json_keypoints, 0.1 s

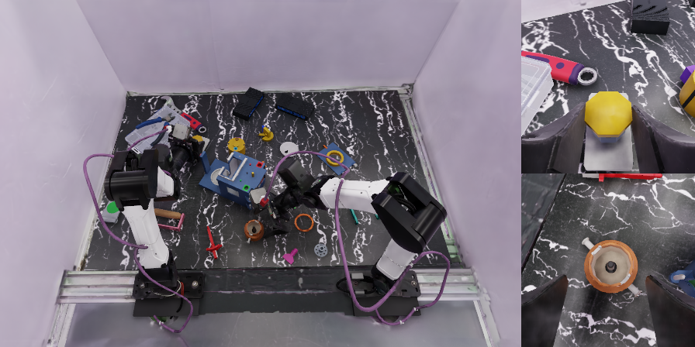R 166 40 68, -31 81 -50, 94 34 -2, 75. L 472 261 66, 92 -38 -10, -38 -93 1, 40. Camera -178 29 962, 50 1 -87, -1 -100 -1
{"right": {"points": [203.2, -56.8, 127.5, 121.7, 24.2, 68.6, 211.1, 56.7, 66.5]}, "left": {"points": [361.7, 306.3, 77.9, 460.8, 233.2, 65.9, 483.6, 288.8, 65.5]}}

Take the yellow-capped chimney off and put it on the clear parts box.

{"right": {"points": [204.4, -55.9, 129.2, 123.3, 25.4, 70.1, 213.4, 57.8, 68.6]}, "left": {"points": [351.1, 308.8, 63.2, 459.4, 258.3, 48.5, 466.3, 277.0, 48.6]}}
